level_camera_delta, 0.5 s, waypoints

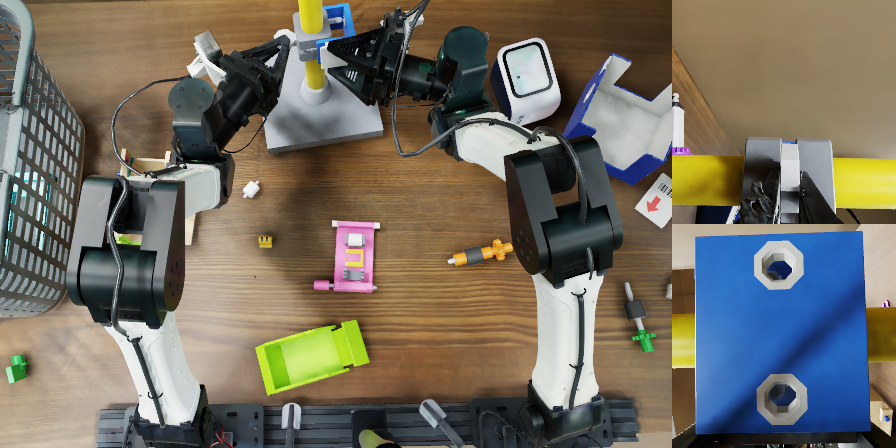R -2 725 472, -96 1 28, 0 100 -3, 52. L -83 723 491, 56 0 83, 0 -100 1, 8. Camera 903, 0 96 29, 100 0 0

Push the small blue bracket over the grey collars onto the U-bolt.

R490496494499496501459 L508500499500502500492
